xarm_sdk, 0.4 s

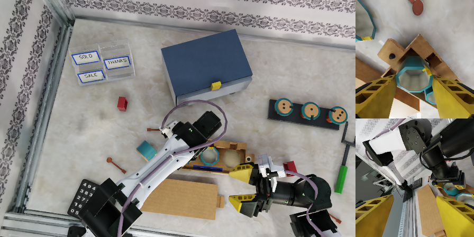R 213 -56 212, 2 100 -7, 76 -6 -65, 77. L 300 70 52, -2 0 -100, 72 -70 -1, 58. Camera 188 83 946, 24 3 -97, 13 -99 0
right.set_servo_cartesian([212.6, -55.8, 211.6, -96.1, -49.3, 3.5])
right.set_gripper_position(705)
left.set_servo_cartesian([300.0, 70.1, 51.9, -179.2, 0.6, 45.9])
left.set_gripper_position(529)

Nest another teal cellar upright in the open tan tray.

right.set_servo_cartesian([212.6, -55.8, 211.8, -96.1, -49.3, 3.4])
right.set_gripper_position(710)
left.set_servo_cartesian([303.5, 68.3, 47.1, -179.3, 0.7, 45.9])
left.set_gripper_position(153)
